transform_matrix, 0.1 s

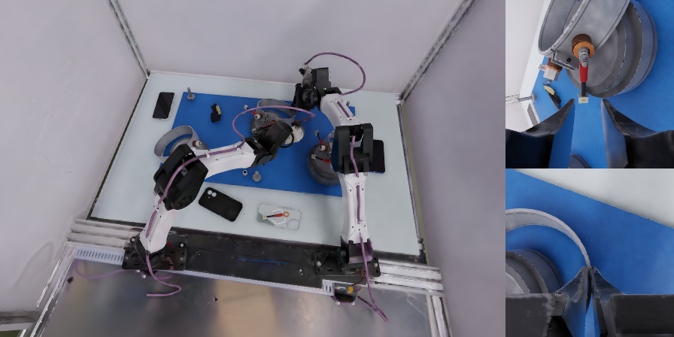R 602 -156 59, 58 44 -69, 29 -90 -33, 5. L 441 -37 105, 84 -11 -52, -52 -43 -74, 28. Camera -149 -25 937, 47 3 -88, 3 -100 -1
right matrix: 0.764 0.288 0.577 0.602 0.006 -0.898 0.440 -0.156 0.645 -0.333 -0.688 0.059; gripper: 0.005
left matrix: 0.142 -0.517 0.844 0.441 -0.898 -0.426 -0.109 -0.037 0.416 -0.743 -0.525 0.105; gripper: 0.028

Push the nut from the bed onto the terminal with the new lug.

right matrix: 0.763 0.293 0.576 0.601 0.013 -0.898 0.440 -0.152 0.647 -0.328 -0.688 0.060; gripper: 0.000
left matrix: 0.351 -0.587 0.729 0.420 -0.794 -0.600 -0.100 -0.017 0.496 -0.544 -0.677 0.099
